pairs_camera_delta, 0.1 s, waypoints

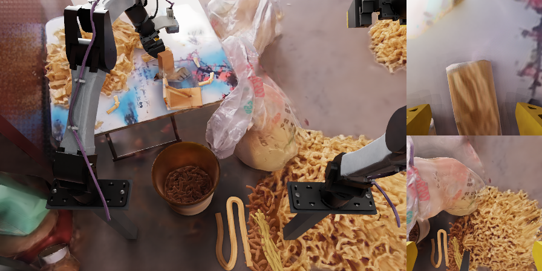R 372 -241 603, 4 1 100, 100 -1 -4, 93. L -153 -305 990, 31 40 86, 30 82 -49, 66. Camera 718, -1 -51 -86

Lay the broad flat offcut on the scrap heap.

R: position x=+0 y=+0 z=+0 | L: position x=+10 y=-11 z=-5 rotation rx=+1.6 ry=+2.0 rz=-1.9 grip=+1
